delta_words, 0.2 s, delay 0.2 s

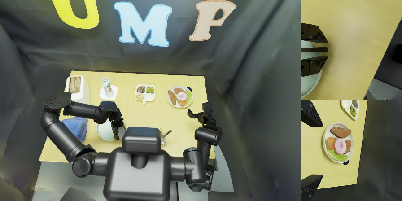R 335 1122 650, -17 57 81, 98 0 20, 108. L -184 1206 462, 3 100 -8, -92 0 -38, 35. Camera 1266, 1 85 53, 100 -1 0

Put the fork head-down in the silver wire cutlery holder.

L down 10 near 1 tipaway 0 close 35
